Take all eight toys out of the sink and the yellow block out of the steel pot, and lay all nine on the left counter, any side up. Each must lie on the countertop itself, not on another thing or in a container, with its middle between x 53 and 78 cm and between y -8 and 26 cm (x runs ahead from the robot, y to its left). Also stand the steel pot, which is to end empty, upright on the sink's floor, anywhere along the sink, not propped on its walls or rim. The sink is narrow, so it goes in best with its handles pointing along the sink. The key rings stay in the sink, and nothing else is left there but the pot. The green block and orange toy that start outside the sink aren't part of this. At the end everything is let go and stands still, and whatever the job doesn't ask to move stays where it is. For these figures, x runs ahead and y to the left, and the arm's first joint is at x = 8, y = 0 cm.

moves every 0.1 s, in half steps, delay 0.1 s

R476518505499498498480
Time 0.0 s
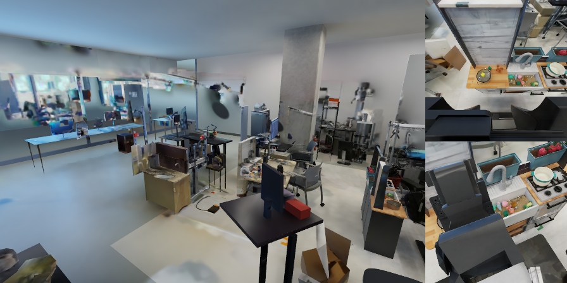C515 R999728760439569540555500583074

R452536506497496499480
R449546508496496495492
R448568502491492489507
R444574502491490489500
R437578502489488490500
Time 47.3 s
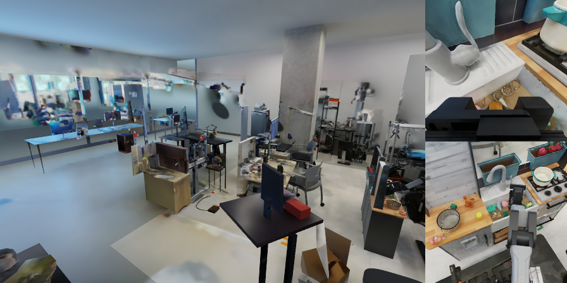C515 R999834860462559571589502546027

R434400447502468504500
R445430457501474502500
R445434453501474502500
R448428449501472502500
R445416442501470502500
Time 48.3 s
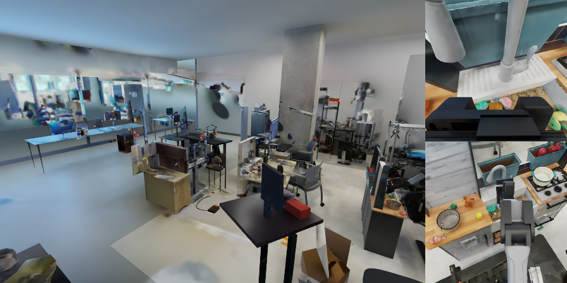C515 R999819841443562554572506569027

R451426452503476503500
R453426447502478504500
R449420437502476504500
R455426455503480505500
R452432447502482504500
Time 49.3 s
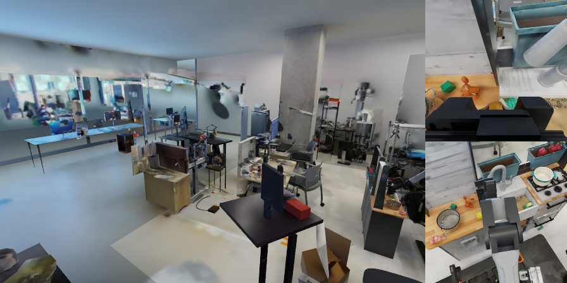C515 R999813814432565535553510584027

R482494471
R494500492503506501500
R502508499
R506512499
R507522497
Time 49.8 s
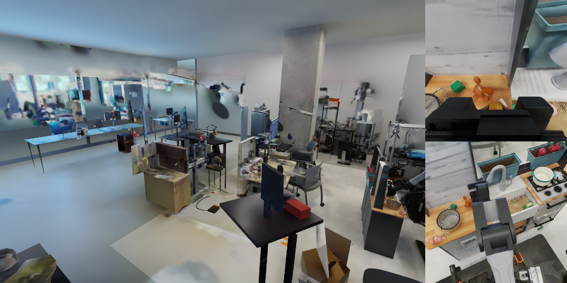C515 R999813811431563535553510585027

R509528496
R509530496
R507524497
R506518499
R503516501
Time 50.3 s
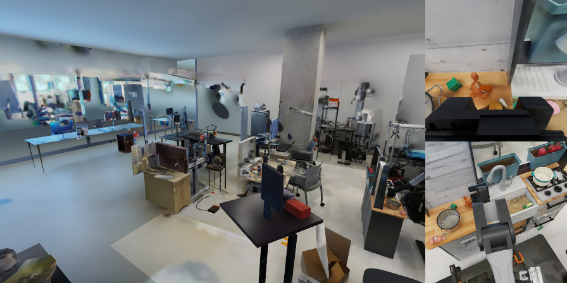C515 R999818810432564535553510584027

R503514501
R503510501
R502502504
R498496505
R498496505
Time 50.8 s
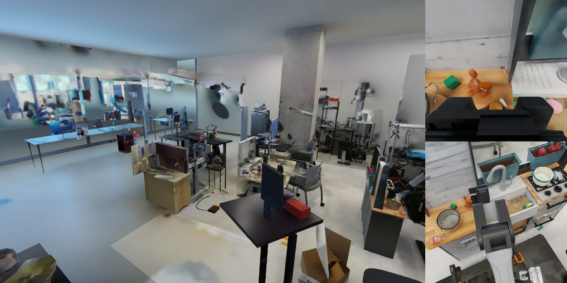C515 R999820810432565535553510584027

R500496504
R499496503
hold
hold
hold
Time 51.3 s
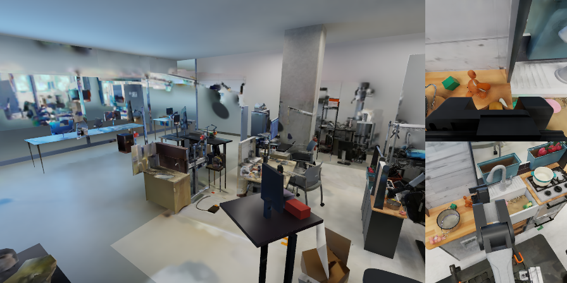C515 R999820810433565536554510583027

R497498499500500500532
R497498499500500500532
R498498501501500502521
hold
hold
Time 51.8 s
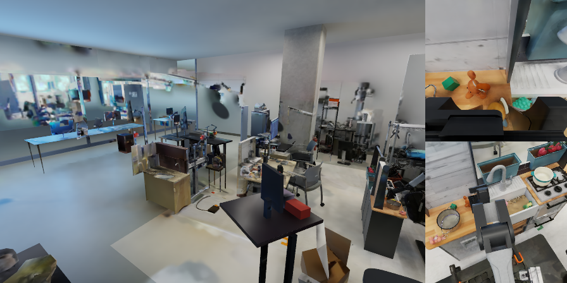C515 R999820811432564537555509583061

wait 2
R497470503501500502500
R493438510503500503500
R496416511
R495388518509500505500
R511392543515504504500
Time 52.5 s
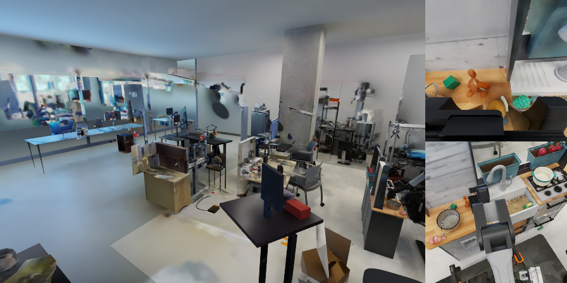C515 R999818810434566536555510583060

R536420560517508499500
R546458552515506493500
R565496560515510489500
R568514566517510488500
R568526568518510487500
